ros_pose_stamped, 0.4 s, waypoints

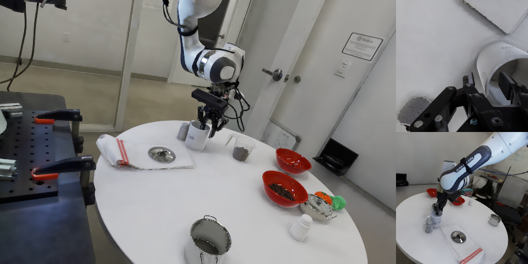R 681 144 82, 0 0 -100, -41 91 0, 41. Camera 123 -516 476, 56 72 -42, 83 -48 28
pose: {position: {x: 0.6805, y: 0.1445, z: 0.0822}, orientation: {x: -0.210, y: 0.978, z: -0.001, w: 0.000}}
gripper: {position: 0.0407}

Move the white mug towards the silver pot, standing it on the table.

pose: {position: {x: 0.6804, y: 0.1441, z: 0.0821}, orientation: {x: -0.209, y: 0.978, z: -0.001, w: -0.002}}
gripper: {position: 0.0359}
